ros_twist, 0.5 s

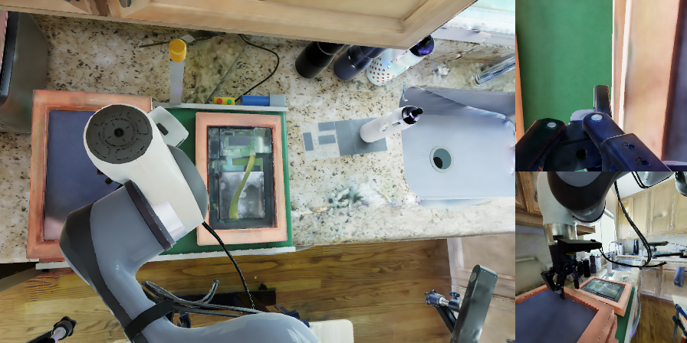R 545 252 207, -1 0 -100, 0 100 0, 54. Camera 452 199 934, 13 -25 -96, -4 -97 24

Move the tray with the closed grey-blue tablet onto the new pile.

twist: {linear: {x: 0.000, y: -0.001, z: -0.001}, angular: {x: 0.00, y: 0.00, z: 0.00}}
gripper: {position: 0.054}
